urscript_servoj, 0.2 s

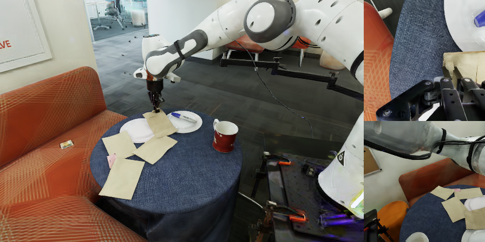R joints -40 68 23 -60 -25 123 -63, 682 -344 45, -1 1 -100, -71 70 1, 9. Camera 374 494 579, 18 -81 -56, -97 -22 2
servoj([-0.7025, 1.1817, 0.3934, -1.0501, -0.4341, 2.1533, -1.1080])
rq_move(229)

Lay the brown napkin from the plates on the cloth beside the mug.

servoj([-0.7003, 1.1909, 0.3951, -1.0330, -0.4342, 2.1506, -1.1088])
rq_move(255)
